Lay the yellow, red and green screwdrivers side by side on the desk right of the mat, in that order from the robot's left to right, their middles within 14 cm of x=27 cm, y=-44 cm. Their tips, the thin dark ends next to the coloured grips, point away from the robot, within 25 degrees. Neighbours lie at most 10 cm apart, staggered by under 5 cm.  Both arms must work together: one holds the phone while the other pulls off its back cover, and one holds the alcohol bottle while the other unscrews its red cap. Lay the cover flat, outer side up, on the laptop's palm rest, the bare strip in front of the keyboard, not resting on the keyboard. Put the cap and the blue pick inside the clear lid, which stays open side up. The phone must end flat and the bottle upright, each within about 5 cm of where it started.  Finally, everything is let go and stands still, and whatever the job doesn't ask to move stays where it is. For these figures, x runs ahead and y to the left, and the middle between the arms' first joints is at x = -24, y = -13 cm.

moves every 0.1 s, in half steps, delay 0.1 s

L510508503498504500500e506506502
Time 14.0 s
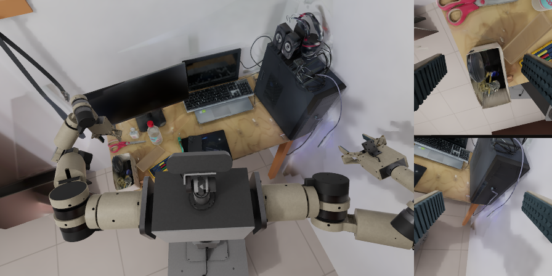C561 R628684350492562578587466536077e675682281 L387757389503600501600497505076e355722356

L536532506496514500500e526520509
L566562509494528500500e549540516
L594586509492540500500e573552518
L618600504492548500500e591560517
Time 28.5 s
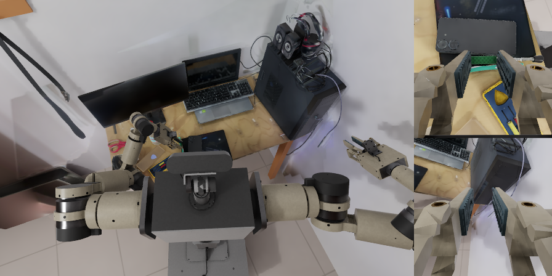C561 R627684350492563577588468535021e675681280 L467784399550587505510500401029e414754346

R486494505491508514500e492478496
R482492505491512518500e490470497
R478492507489514521500e488466497
R473490511487514521500e484460499
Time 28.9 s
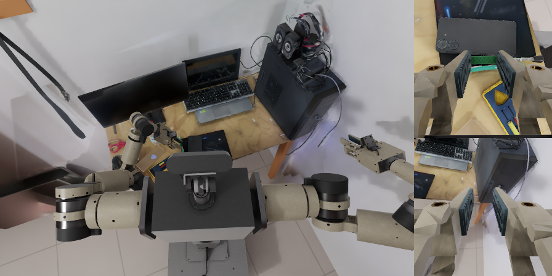C561 R623682352489567574594482530021e673676280 L467784399550587505511500401029e414754346

R471488515485518523500e482454503
R467488518483520527500e480450507
R463488522481522529500e477448511
R461490528481524529500e473444515
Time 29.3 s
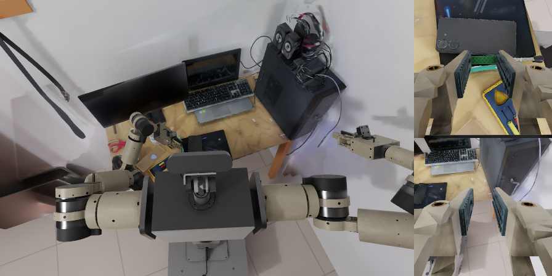C561 R616679355485573567599505516021e669665281 L467784399550587505511500401029e414754346

R456490534479526529500e471444521
R452492538476528531500e467440528
R448494543476532531500e464442534
R445498549476534531500e460442542
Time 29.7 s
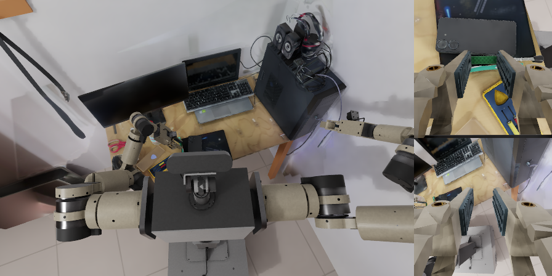C561 R605677363480579558595530492021e662652286 L467784399550587505511500401029e414754346

R441502553474534531500e457444550
R439508559472536531500e453446560
R435514565472538531500e451452566
R431522567471540529500e446456573
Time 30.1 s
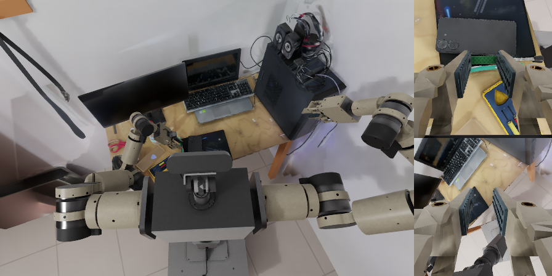C561 R591677376474584548578548459021e652640298 L467784399550587505511500401029e414754346

R426530568471542529500e444464579
R422538572471542529500e442472583
R420548572469542526500e437480589
R418558570467542524500e437490593
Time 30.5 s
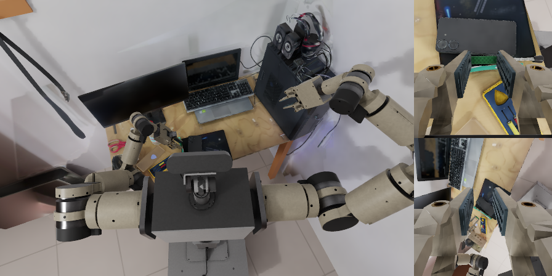C561 R574684392468587538546549426021e640633315 L467784399550587505511500401029e414754346

R415566566467542522500e435500593
R413574562467544522500e435510591
R411580558467544522500e435520589
R409586550467542520500e436530585
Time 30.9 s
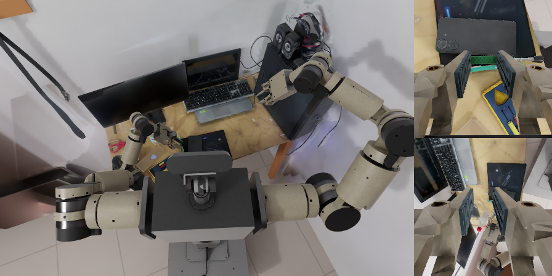C561 R555699407463589527508532406021e625634336 L467784399550587505511500401029e414754346

R408594541467540518500e434538583
R406598535465542518500e434546577
R407602525465542518500e436554571
R409602517467538518500e439558563
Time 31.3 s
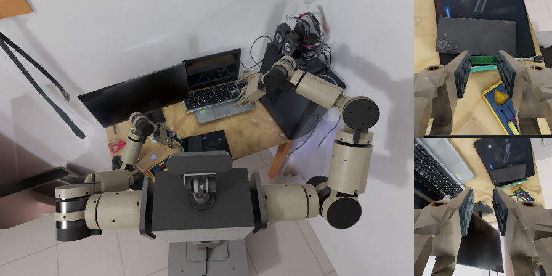C561 R533719416456588518472505404021e611643354 L467784399550587505511500401029e414754346

R412602508465538516500e439564557
R412600500465538514500e439568551
R410596491465536514500e442568541
R415594484465534512500e442570535
